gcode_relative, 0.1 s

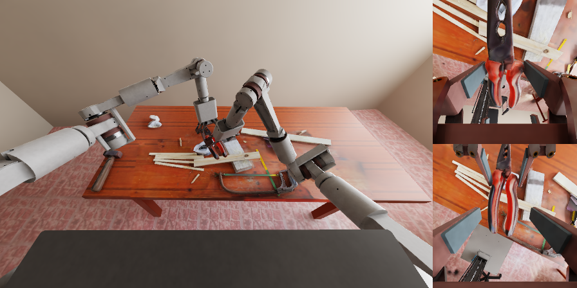R 518 -10 290, 36 18 -91, 45 -89 0, 77. L 586 24 247, -18 -12 -98, 40 -91 4, 62. Base. Camera 113 -1 768, 64 0 -77, 0 -100 0

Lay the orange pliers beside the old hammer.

T1 G91 G1 X0.0 Y0.0 Z0.0 A0.0 B0.0 C0.0 S78.2
T2 G91 G1 X10.1 Y8.3 Z-0.8 A-1.3 B-1.1 C-1.4 S20.3
